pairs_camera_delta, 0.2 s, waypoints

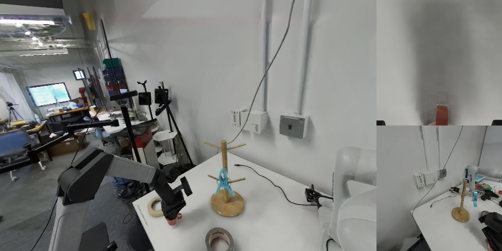R -74 413 673, 43 82 37, 26 28 -92, 31. Camera 641, -13 -93 -33

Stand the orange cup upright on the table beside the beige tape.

position x=-1 y=+5 z=+6 rotation rx=+0.9 ry=-0.6 rz=+0.3 grip=+11
